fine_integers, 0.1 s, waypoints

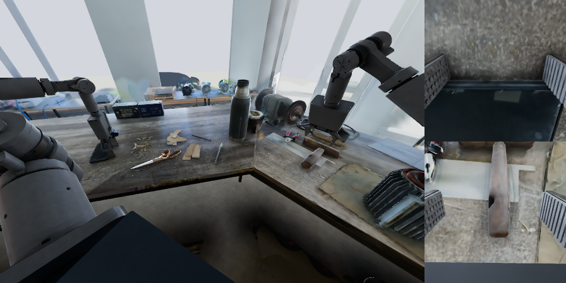R 669 -118 137, 47 -18 -86, -36 -93 0, 81. L 305 724 3, 0 -1 -100, -66 -75 1, 80. Base. Head 29 35. Camera 48 27 460, 72 39 -58, 48 -88 0
66938,-11792,13667,28965,-5366,7814,8060,30538,72448,285,29353,-11027,5,7955,0,0,0,5019,6195

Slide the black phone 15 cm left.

66944,-11791,13683,29013,-5305,7827,8060,29767,72982,322,28986,-11987,96,8044,1,0,-10,4947,6172
